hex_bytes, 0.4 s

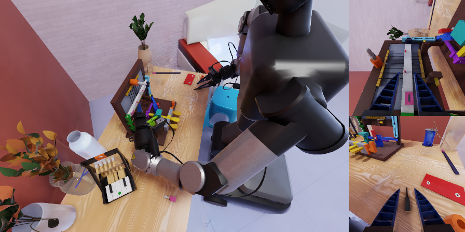R 178 757 791, -90 42 -16, -18 -2 98, 34. L -183 590 455, -23 1 97, 0 100 -1, 34. Camera 796, -1 83 56, 100 1 0

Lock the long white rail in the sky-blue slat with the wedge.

73C8076B986973E7FCAC7800800800800800800AB7
